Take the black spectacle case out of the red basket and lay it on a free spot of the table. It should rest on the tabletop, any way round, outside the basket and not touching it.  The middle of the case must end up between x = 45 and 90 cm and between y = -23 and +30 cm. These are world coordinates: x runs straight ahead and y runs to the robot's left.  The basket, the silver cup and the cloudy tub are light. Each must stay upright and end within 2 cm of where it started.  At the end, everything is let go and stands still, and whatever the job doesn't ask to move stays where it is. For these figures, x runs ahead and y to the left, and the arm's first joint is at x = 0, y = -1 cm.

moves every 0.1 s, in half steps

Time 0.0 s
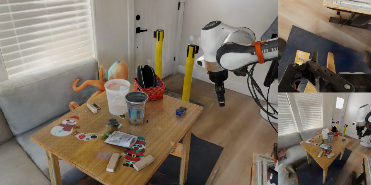C530 R587635467530595509480516403088e661549390

R472480519506512503500
R446462539511524508500
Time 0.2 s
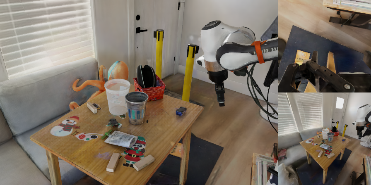C530 R586635468530595510478516404088e660548390

R414440560516536511491
R393428575520544514491
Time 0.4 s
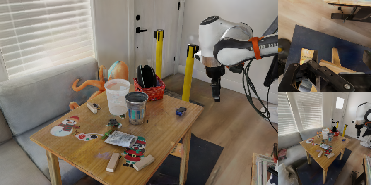C530 R582630471527595512470520407083e658547392

R391432574518544511488
R396442573516542511495
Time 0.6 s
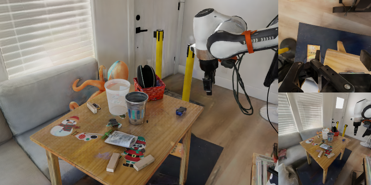C530 R575625476525596514460524411076e652546394

R405450568515538509500
R409454565512536510495
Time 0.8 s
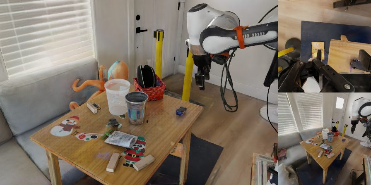C530 R569622481524596516452526416073e647545397

R412454564512536510495
R412454562512536510500
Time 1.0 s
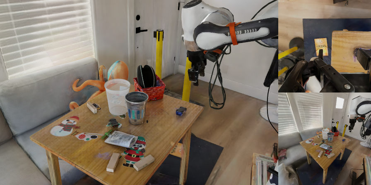C530 R563619485523596517445528421069e642544400

R412456562512536510495
R410458561512536510495
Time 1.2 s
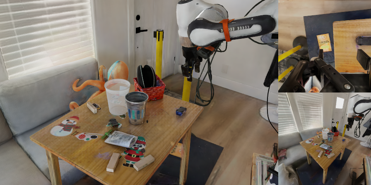C530 R557616489522596519438529427066e638544403

R412460562512536510500
R412464562513536508494
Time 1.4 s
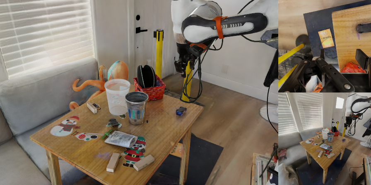C530 R551613493521596521432529433063e633545406

R412466564513536508494
R414466564513536508500
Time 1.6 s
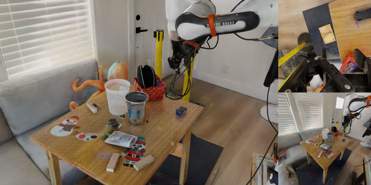C530 R545611497519595523426529440058e628545409

R413470566513536506494
R415472566513536506494
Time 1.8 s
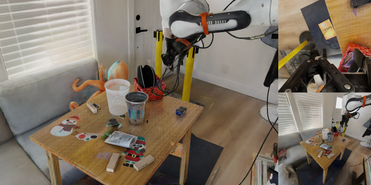C530 R539609501518595524420529447054e623546413

R417472567513536504500
R417478569513536504489
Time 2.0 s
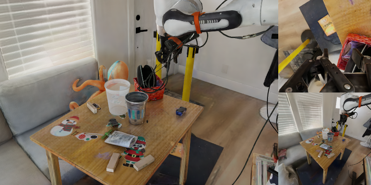C530 R533608505518595526416528454050e618548416

R419480567513536504489
R424484562513534504492
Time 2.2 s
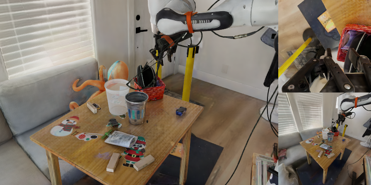C530 R527607510518594528412528462040e612550420

R438488550510528502500
R446490541510524502500
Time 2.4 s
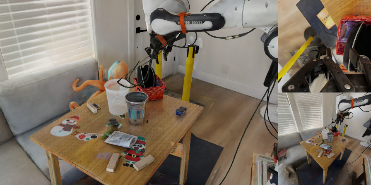C530 R523607513518594529409527469041e608553423

R453490534508520501500
R461490528508518501500
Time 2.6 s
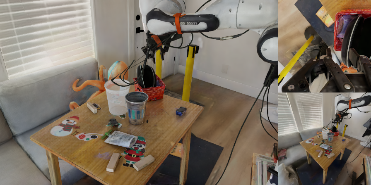C530 R520607516518594530407526473041e604555425

R468490523506516499500
R474490520506514499500
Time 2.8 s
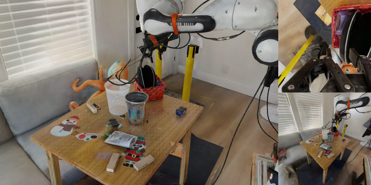C530 R517607517518594530406526476041e602557426

R479490517504512499500
R481490517504512499500
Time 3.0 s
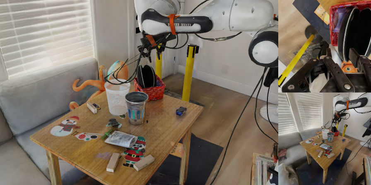C530 R516607518518593531406525478041e600558428

R483490515504510499500
R483492515504510499500
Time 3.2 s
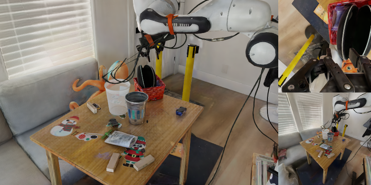C530 R514607519518593531405525480041e599559429

R488492512505510497500
R495492507505508497500
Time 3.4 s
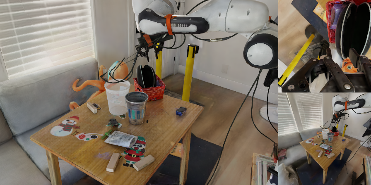C530 R513607520518593531405525481041e598560429

R497492504503506496500
R502492502503504496500
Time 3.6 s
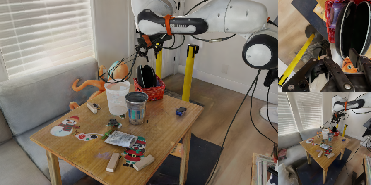C530 R513607520518593532405525481041e597561430

R504490503503504496500
R504490501503504496500
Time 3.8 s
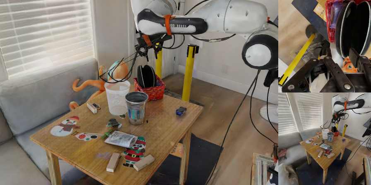C530 R513607520519593532405525482041e597561430

R502492500
hold
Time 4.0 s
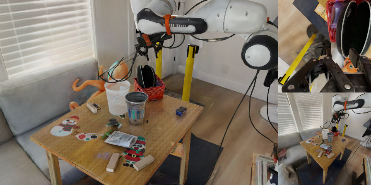C530 R513606520520593532405526483041e596561430

hold
hold
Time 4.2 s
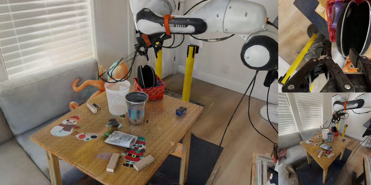C530 R513606520520592532405526483041e596561430

hold
hold
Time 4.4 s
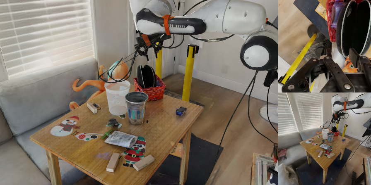C530 R513606521520592532405527484041e596562430

hold
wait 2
R501524482508502501500
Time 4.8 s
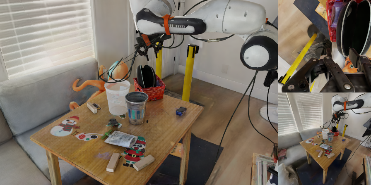C530 R513606521520592532405527484041e596561430

R500548465518504503500
R504576466522504504500
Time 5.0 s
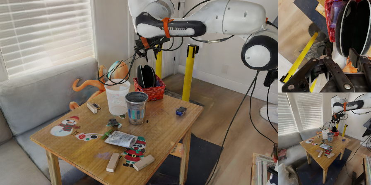C530 R512609520521591536405527487041e596561428

R511592470519502505500
R526596488511500504500
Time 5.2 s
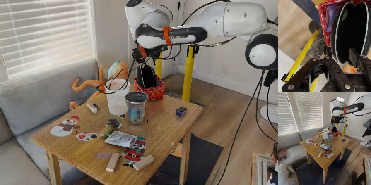C530 R511616518522589540405528489041e597559426

R537594509507498505500
R539584521503498505500
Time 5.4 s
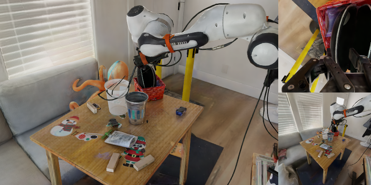C530 R513623519522588541405529490041e599558426

R534574524501498506500
R527556517501498506500
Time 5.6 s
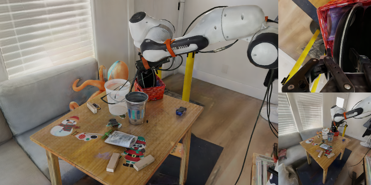C530 R515629522523588541405529490041e599558426

R518542511501496506500
R512526502501496506500
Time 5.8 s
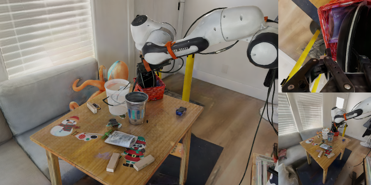C530 R516632523523588541405529490041e599558427

R507514497501496506500
R505506495501498506460
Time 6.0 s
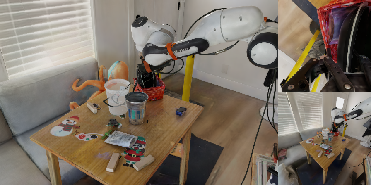C530 R516633523522588541405529490039e599558427

R503502494501498506460
R505502495501498506462
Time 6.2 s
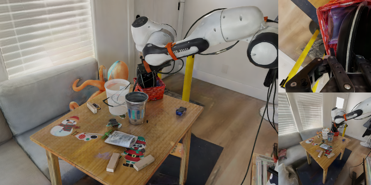C530 R516632523522588541404528490024e600558427

R507502495501498504472
R507504493500498502481
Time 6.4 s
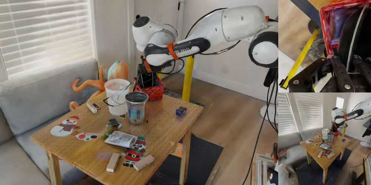C530 R516632523520589542404527490018e601557426

R505504495500498502483
R503502494500498500483
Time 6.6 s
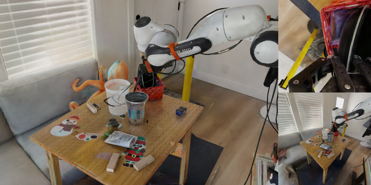C530 R517633523519589542404526489018e602557426

R503502496500500500483
hold
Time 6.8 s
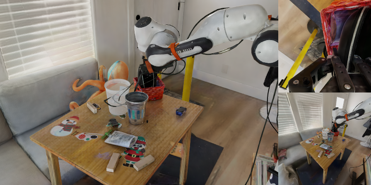C530 R517633523519589542404526489018e602556426

hold
hold
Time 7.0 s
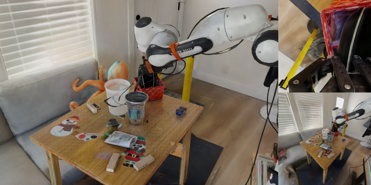C530 R517633523519589542404526489018e602556426

hold
R499476508489500496490
R500450514479502492490
R498418520466502486490
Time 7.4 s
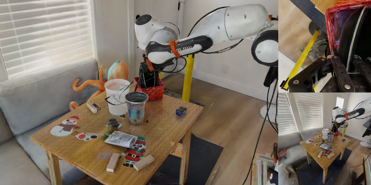C530 R519629523522590539404528490018e602557427

R489400527458502486490
R477422524463500489490
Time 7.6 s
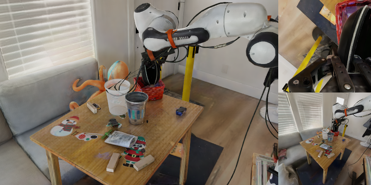C530 R522621524526592530405530489018e599559430

R468458519475496493490
R465494512484496497490
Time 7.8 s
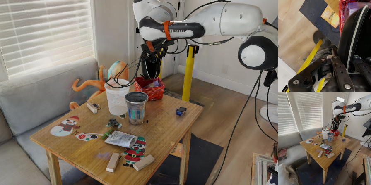C530 R521617526527593526406530488018e596563433

R467510502488496498490
R472508497490496498490
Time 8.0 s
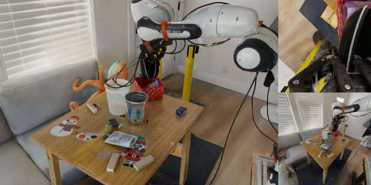C530 R520618527527593525406531488018e594565434

R479502494492496499490
R483498493492496501490
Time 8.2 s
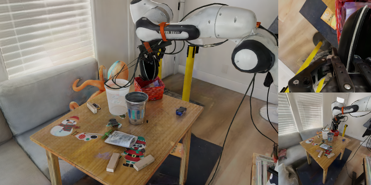C530 R519619526528593523406532487018e593566435

R484494497496496501490
R486488501
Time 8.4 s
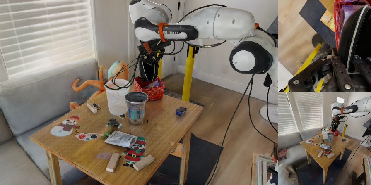C530 R518620526528593522406532485018e592568436

R489484502
R494484501
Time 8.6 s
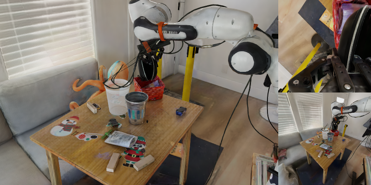C530 R517619526527594522406531485018e591568436

R498488500
R500494500
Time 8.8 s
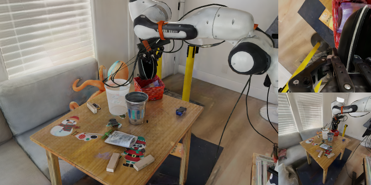C530 R517618526527594522406530485018e591568436

hold
R502504498
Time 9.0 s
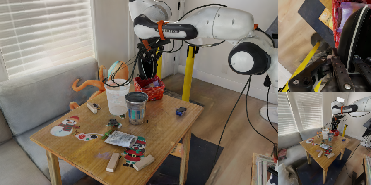C530 R517618526527594522406530485018e591568436

R502504498
R502504498
R504502499
R504502501
R504502501
R504500501
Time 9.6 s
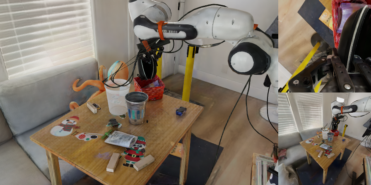C530 R517618526527594522406531485018e591568436

hold
hold
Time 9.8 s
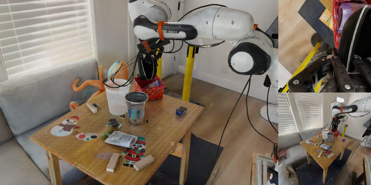C530 R517618526527594522406531485018e591568436

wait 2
R517496473496506499490
R532496447494510499490
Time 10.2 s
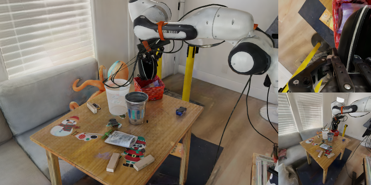C530 R518618526528594522406531485018e591568436

R532494443492512499490
R542492424490514500490
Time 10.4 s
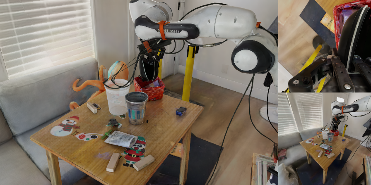C530 R519618522529594520406531487018e593566434

R548490413490518500490
R556492404488520500490
